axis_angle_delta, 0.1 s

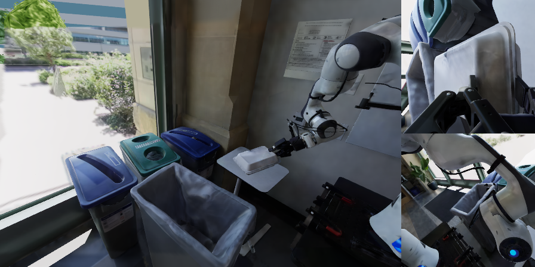R 495 -161 215, 63 54 -56, -22 -56 -80, 48. Camera 198 686 698, 65 -61 -44, -66 -75 6

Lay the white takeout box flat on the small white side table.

position: 0.1 -2.8 -3.1; rotation: 0.77 -0.23 -0.60 4.1; gripper: 1.2
